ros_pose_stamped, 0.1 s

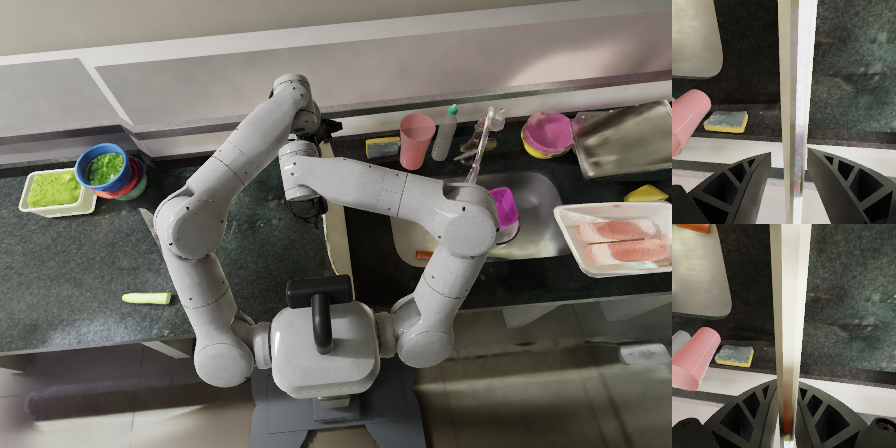R 382 -24 393, 46 -15 -88, -1 98 -18, 6. L 507 -23 397, 37 -16 -92, -1 98 -18, 35. Camera -175 -21 1219, 47 -3 -88, -9 -100 -2
right_pose: {position: {x: 0.3819, y: -0.0240, z: 0.3930}, orientation: {x: -0.028, y: 0.968, z: -0.084, w: 0.233}}
right_gripper: {position: 0.0056}
left_pose: {position: {x: 0.5066, y: -0.0232, z: 0.3969}, orientation: {x: -0.020, y: 0.979, z: -0.086, w: 0.185}}
left_gripper: {position: 0.0350}

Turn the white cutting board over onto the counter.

right_pose: {position: {x: 0.3822, y: -0.0240, z: 0.3933}, orientation: {x: -0.028, y: 0.968, z: -0.084, w: 0.234}}
right_gripper: {position: 0.0000}
left_pose: {position: {x: 0.5070, y: -0.0220, z: 0.3947}, orientation: {x: -0.021, y: 0.980, z: -0.085, w: 0.181}}
left_gripper: {position: 0.0000}
